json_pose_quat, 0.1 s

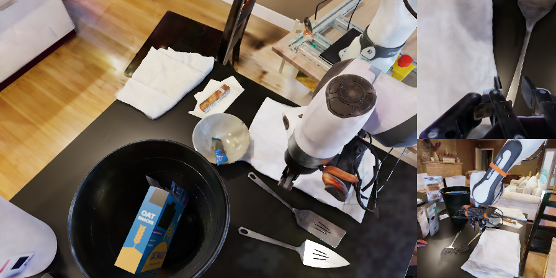R 517 90 85, 1 1 -100, 96 28 1, 30. Camera 816 124 737, -30 -34 -89, -74 67 0
{"arm": {"position": [0.517, 0.090, 0.085], "rotation": [0.001, 0.602, 0.799, 0.005], "gripper": 0.030}}

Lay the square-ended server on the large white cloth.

{"arm": {"position": [0.528, 0.113, 0.069], "rotation": [0.005, 0.638, 0.770, 0.000]}}
